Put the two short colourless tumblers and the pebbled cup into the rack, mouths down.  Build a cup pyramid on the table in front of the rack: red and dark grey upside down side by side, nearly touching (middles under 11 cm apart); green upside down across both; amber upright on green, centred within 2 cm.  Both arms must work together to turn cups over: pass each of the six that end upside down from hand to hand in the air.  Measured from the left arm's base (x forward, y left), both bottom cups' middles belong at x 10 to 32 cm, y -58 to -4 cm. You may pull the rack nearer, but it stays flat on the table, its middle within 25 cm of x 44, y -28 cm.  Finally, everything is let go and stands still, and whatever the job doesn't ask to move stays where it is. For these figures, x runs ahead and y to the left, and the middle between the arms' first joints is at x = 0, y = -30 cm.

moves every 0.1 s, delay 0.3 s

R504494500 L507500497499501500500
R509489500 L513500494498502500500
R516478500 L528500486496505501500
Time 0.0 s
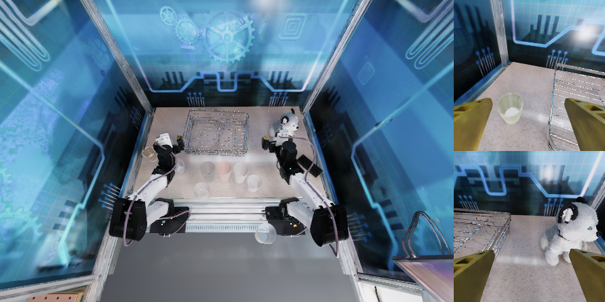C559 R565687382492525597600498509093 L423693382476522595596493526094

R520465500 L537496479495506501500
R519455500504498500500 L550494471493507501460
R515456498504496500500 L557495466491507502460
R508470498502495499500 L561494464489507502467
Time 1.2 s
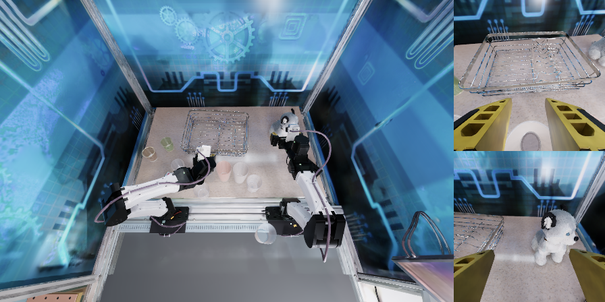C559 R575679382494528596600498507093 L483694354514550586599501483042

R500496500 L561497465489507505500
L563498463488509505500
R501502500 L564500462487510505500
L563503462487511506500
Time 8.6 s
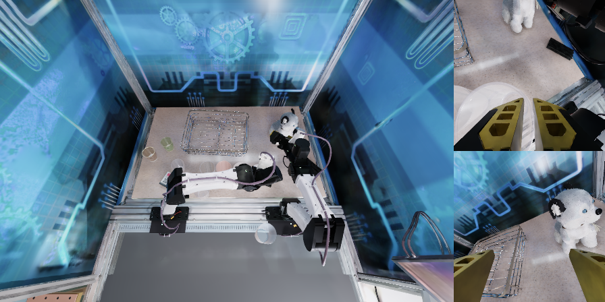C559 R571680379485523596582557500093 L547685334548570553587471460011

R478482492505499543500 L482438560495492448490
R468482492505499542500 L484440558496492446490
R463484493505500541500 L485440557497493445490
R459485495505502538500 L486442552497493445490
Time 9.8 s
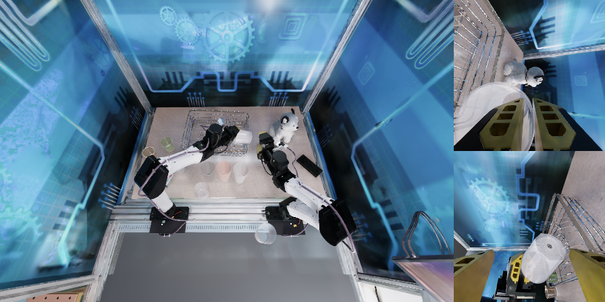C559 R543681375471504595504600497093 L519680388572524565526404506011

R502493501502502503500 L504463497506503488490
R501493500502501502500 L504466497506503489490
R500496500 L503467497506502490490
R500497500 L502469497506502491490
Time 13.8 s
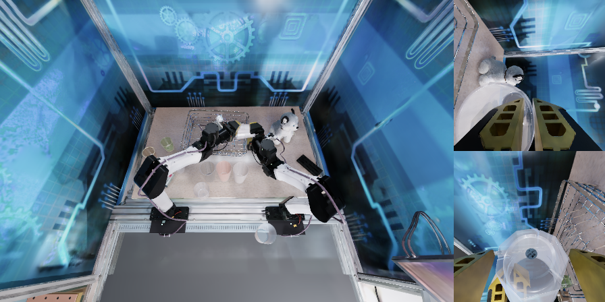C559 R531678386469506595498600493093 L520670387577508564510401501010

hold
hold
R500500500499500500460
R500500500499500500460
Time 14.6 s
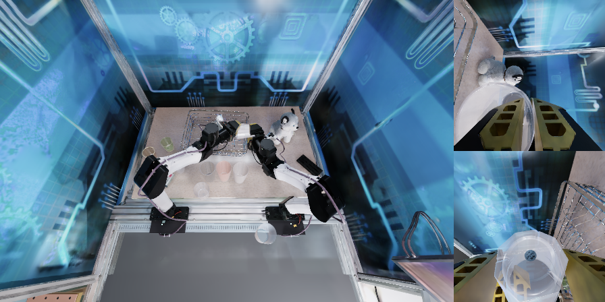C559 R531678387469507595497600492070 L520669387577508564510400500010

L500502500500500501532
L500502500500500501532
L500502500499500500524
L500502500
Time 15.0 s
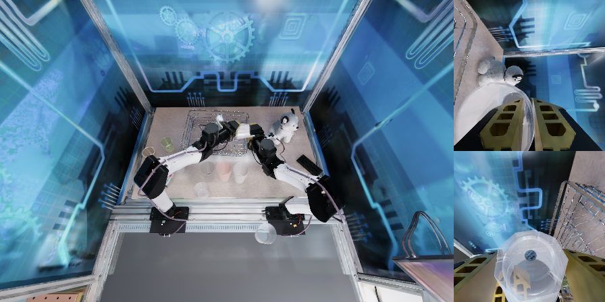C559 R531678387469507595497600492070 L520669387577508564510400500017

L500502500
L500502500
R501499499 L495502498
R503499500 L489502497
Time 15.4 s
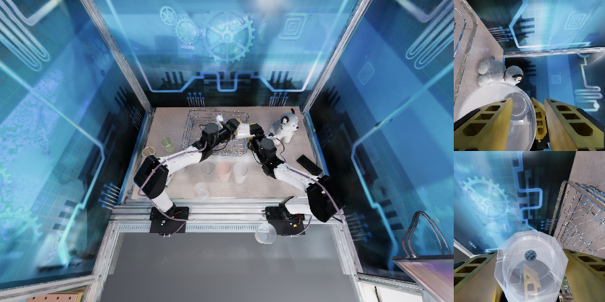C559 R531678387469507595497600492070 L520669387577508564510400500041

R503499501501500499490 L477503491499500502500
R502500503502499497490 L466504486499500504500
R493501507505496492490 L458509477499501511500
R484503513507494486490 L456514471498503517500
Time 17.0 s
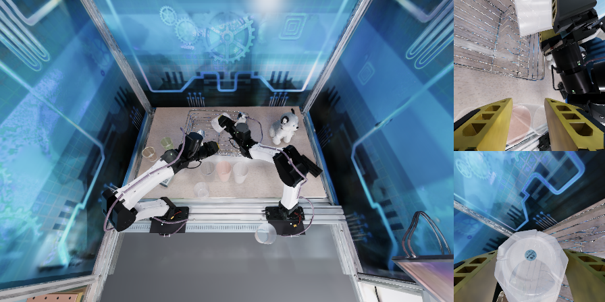C559 R494681411449505586562572532070 L485686357547567557582443501041

R441532522514483457490 L454525470498499538500
R443535522513484458490 L458521476498498533500
R452536517510485462490 L466515485499497525500
R459538513508487466490 L473511490499497519500
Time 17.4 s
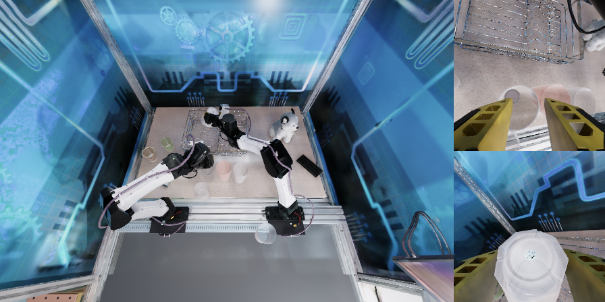C559 R475682422442510581577539551070 L475694345521582553597477498041

R472538506504489472490 L480509495499497514500
R481536503502491478490 L485508496499497510500
R489533499499493485490 L487507497499497509500
R493529498498495490490 L489507497499497508500
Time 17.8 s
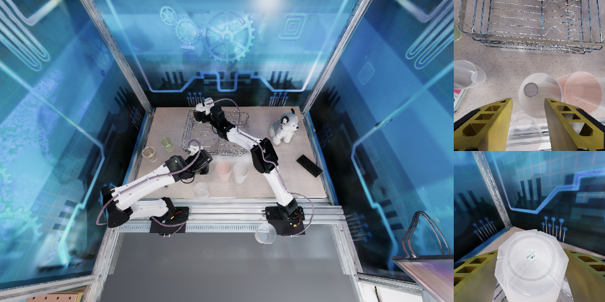C559 R461684428438517577579510561070 L469696342508584553600492497041

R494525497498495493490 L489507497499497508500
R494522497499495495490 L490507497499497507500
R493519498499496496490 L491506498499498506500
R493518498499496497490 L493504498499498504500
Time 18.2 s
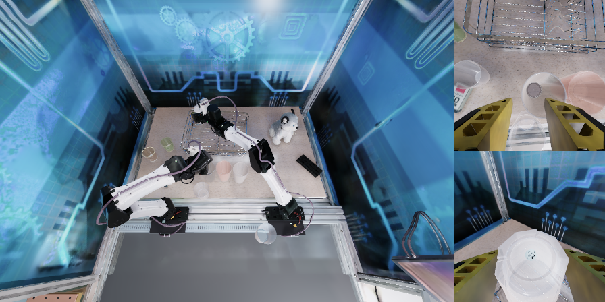C559 R460687429439523575578502563070 L468697342506584553600494498041

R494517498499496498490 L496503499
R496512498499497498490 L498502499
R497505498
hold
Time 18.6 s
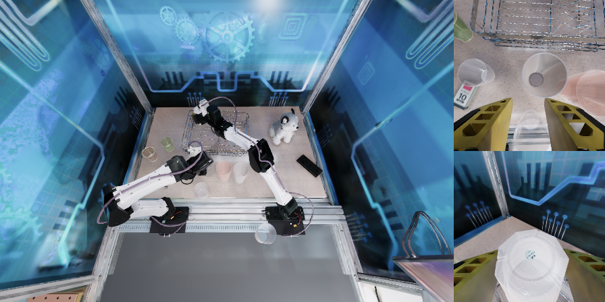C559 R459691428438526574576500565070 L466698341501585553600499500041

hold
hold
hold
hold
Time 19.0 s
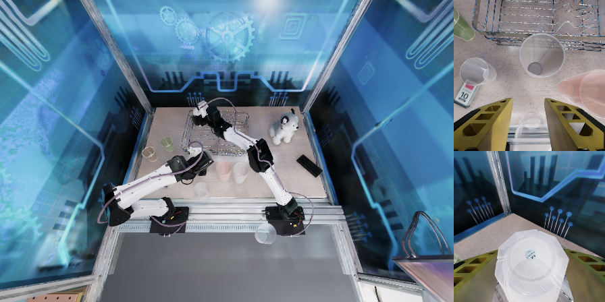C559 R458692428436526572575500566070 L466698341500585553600500501041

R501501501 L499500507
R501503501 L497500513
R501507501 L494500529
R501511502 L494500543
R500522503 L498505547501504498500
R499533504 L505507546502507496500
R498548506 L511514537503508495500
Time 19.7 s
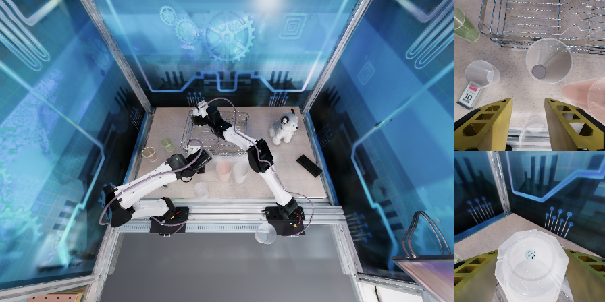C559 R458692428436526572575500566070 L461699347495586551600503506041

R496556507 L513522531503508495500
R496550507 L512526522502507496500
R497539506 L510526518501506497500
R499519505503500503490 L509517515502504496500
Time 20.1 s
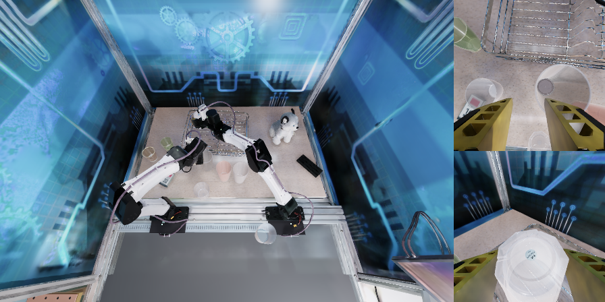C559 R457704429437529572575500566070 L460704358496585552600502505041

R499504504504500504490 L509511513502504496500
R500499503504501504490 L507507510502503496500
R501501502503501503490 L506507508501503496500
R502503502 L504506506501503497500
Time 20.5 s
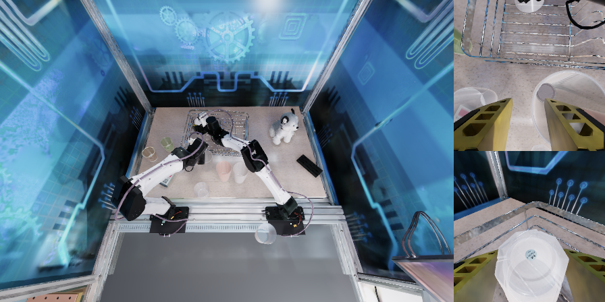C559 R456715430437530572575500566070 L461710362497585552600502502041

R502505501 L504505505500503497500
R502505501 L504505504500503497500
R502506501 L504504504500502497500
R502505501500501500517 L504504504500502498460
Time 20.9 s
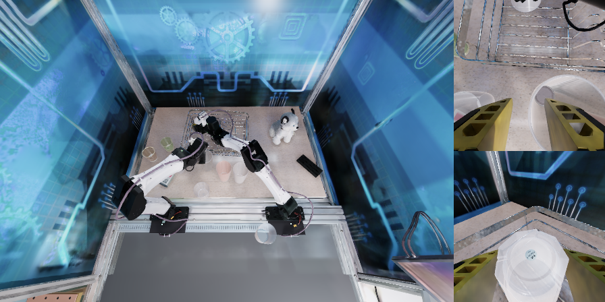C559 R456714430436527572575500566070 L462711362498585553600502502041

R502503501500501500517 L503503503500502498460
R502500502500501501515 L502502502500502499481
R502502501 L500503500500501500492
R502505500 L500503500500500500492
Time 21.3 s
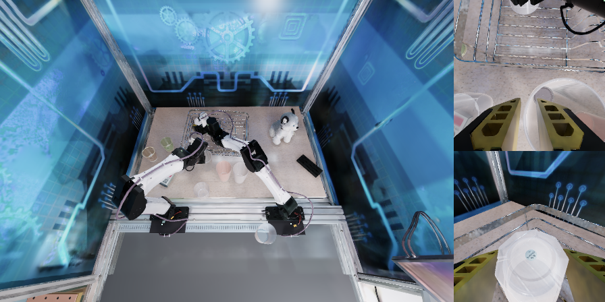C559 R456715430436526573575500566085 L462711363500585553600500500009

R503506500 L499503499499500500492
R502505500 L499503499
R502504500 L499503498
R501503500 L499503498
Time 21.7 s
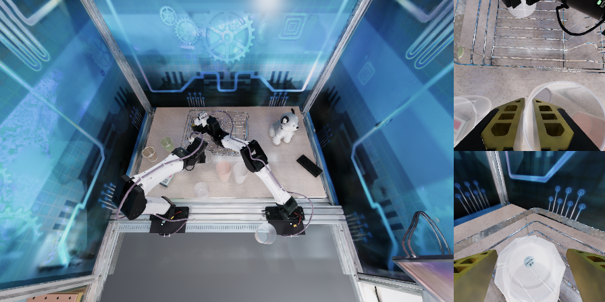C559 R456714430436524573575500566086 L463711364501585553600499500009

R501503500 L499503498
R500503499 L499503498
R500503499 L499503498
R500503499 L499503498
R501502500 L499503498
L499503498
L499503498
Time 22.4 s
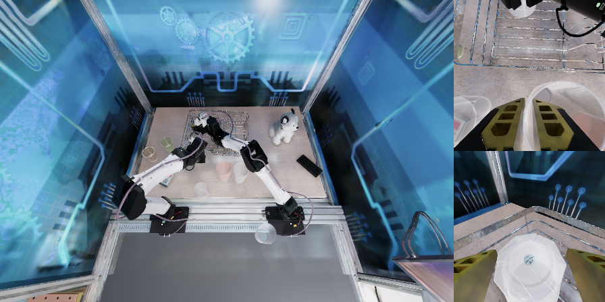C559 R456715430436525573575500566086 L463711364501585553600499500009

L499503498
L499503498
R501495498 L499499498
R503491497 L499496498
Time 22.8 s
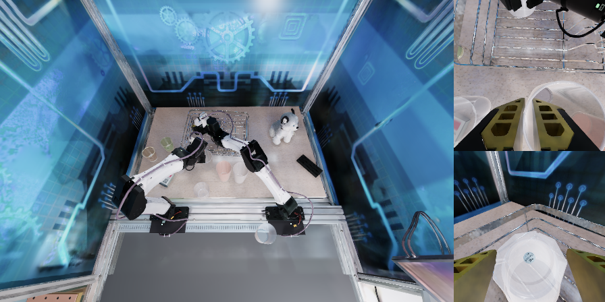C559 R456716430436526572575500566086 L463711364501585553600499500009

R507481492 L501490495501500499492
R510466489500499502500 L503485492502501497492
R517444481498499507500 L502479487505500492492
R522420477498499514500 L501472484507499486492
R527410468493499521500 L497466483509498476492
R533413465489498527500 L496461486510497468492
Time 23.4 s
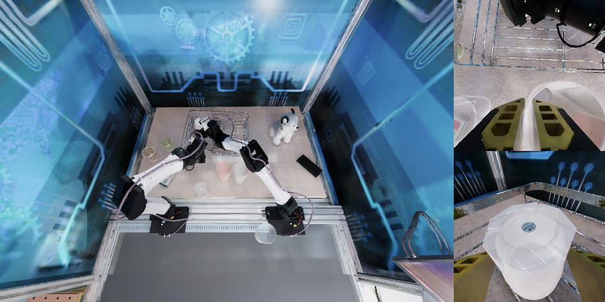C559 R460724426438536570575502566086 L462711363502585553600498499009

R539425461484498531500 L491457493508495462492
R541436459480498534500 L490452500507495458493
R540441456478497535507 L496448506505497456493
R538439453478497536507 L501447506505499455493
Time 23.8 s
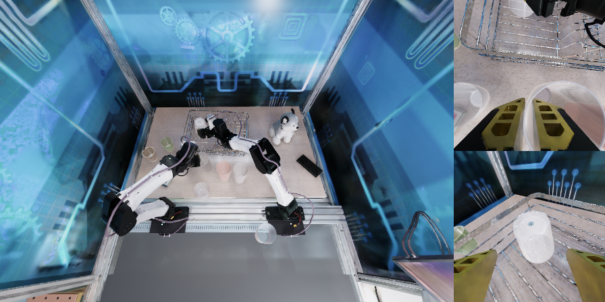C559 R471708414433536565574524563086 L457706356517580557597477503008

R537436452478496537500 L512447510506502454493
R537434451479496538500 L518445513508504453493
R533434451479496538500 L524446519511504453493
R529437451478495537500 L526448522513504454493
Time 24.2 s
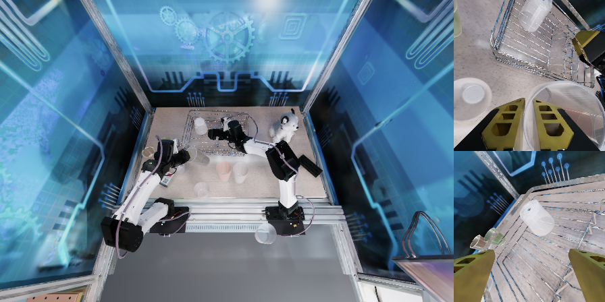C559 R486701399426535557565560548092 L449698359538570561580443516008

R517438452478494537500 L526452524514504454493
R508438453478493537500 L523452526515504454493
R497441457480493534500 L518450523517504457493
R490443460482494532500 L515447520519504461493
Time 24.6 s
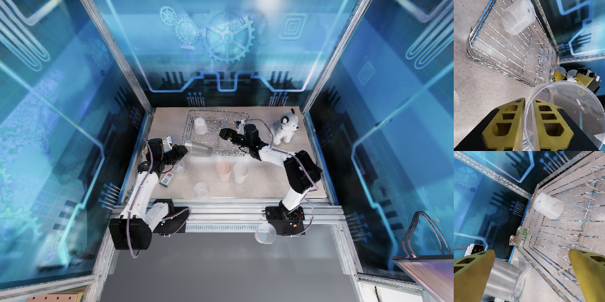C559 R498690385417524550541588526092 L453693364560548564549415517008

R488448468487495527500 L512444515520504469493
R487454472491495523500 L510444511520504475493
R494461482497497516500 L507446506519504484493
R499467488501498512500 L506452502517504490493
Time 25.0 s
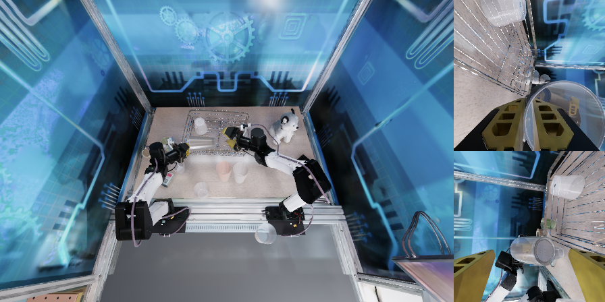C559 R496680375411512544514599503092 L456694371571522567514402517008

R502470491504499509500 L505459499514504494493
R502472492506499507500 L504467499511503496493
R502473492507499506500 L504473499509503497493
R502474492508499505500 L503477499508503498493
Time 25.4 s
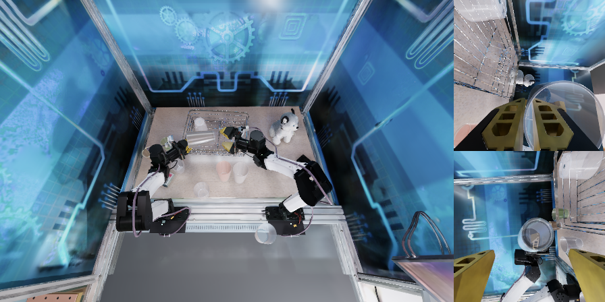C559 R494677372409507542505600494092 L457687373573507568502400508008

R502473492508499505500 L503480499507502499493
R501476493508499504500 L502484500506501500493
R500485495505499503500 L501487501504500500493
R500496499 L501488501504500500493
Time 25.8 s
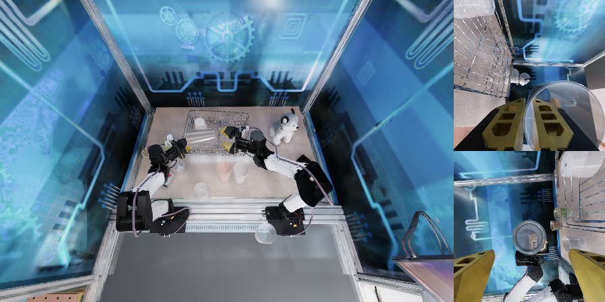C559 R495674371409504542502600495092 L458684372574503567500400504008

L501490501
R500503500 L500493500
R500504500 L500496500
R500504500 L500498500
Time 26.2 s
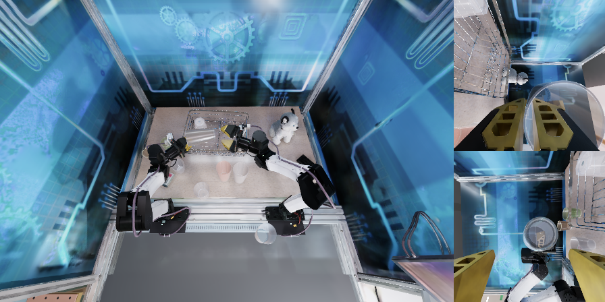C559 R495670370409499541499600500092 L458682373574501567500400501008

R500504500
R500503501
R500503501
R500503501
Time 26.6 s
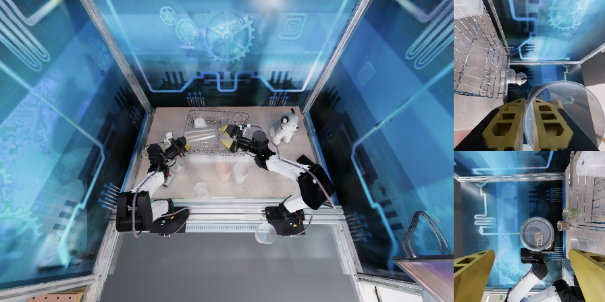C559 R495670370409499541499600500092 L458681373574500567500400500008

R499503501
R499503501
R500504502498499500500
R500506503496498500500
R494506504494496501500
R489507506492496501500
R479503510493497502500
